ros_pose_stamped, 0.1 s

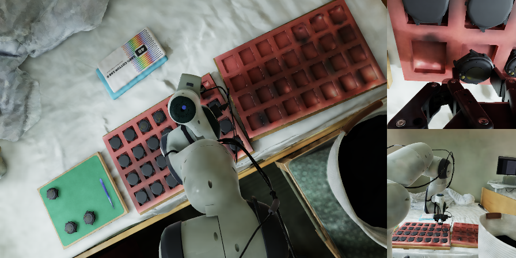R 234 -668 71, 17 -27 -95, 84 55 -1, 45. Camera -6 -457 1137, 20 -8 -98, -98 -2 -20
pose: {position: {x: 0.2342, y: -0.6685, z: 0.0713}, orientation: {x: 0.468, y: 0.869, z: -0.083, w: 0.140}}
gripper: {position: 0.0454}

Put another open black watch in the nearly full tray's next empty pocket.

pose: {position: {x: 0.2413, y: -0.6680, z: 0.0771}, orientation: {x: 0.466, y: 0.869, z: -0.076, w: 0.144}}
gripper: {position: 0.0049}
